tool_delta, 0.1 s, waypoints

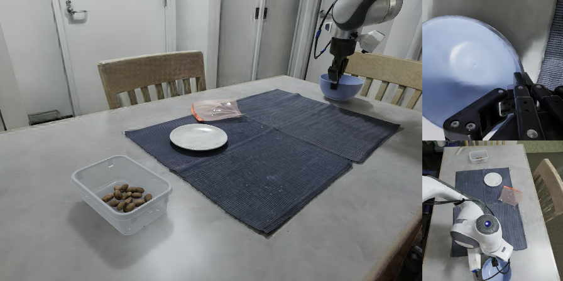R 443 251 944, 12 98 15, -62 19 -76, 3. Camera 314, 2 46 89, 100 -5 0

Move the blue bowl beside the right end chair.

R501501500500501500500
